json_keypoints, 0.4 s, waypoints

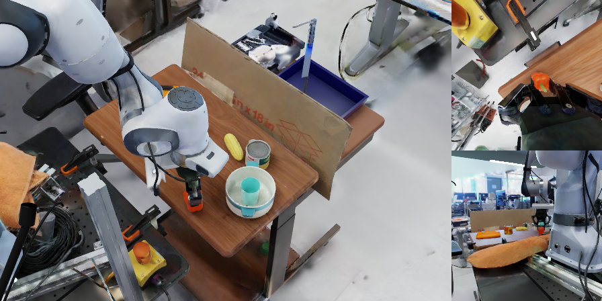R 451 -157 50, 0 0 -100, 52 86 0, 40. Camera 17 -771 1175, 41 46 -78, 75 -66 0
{"arm": {"points": [451.8, -156.8, 170.1, 435.7, -182.4, 50.2, 466.7, -130.9, 50.1]}}

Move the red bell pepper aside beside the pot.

{"arm": {"points": [453.0, -155.4, 169.8, 447.4, -164.8, 49.8, 458.0, -147.3, 49.7]}}
